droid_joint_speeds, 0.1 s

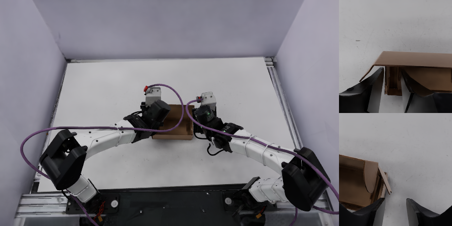R joints 40 74 43 -11 26 20, 300 -134 118, 79 10 -60, 14 -99 2, 33. L joints -48 92 59 -15 -36 -34, 329 65 120, 81 -2 -59, -1 -100 2, 26. Camera -176 -4 969, 52 0 -85, -2 -100 -1

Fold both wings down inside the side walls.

[0.03, 0.01, 0.03, -0.03, 0.01, 0.02, 0.61, 0.00, 0.00, -0.01, 0.02, 0.01, 0.01, 0.71]
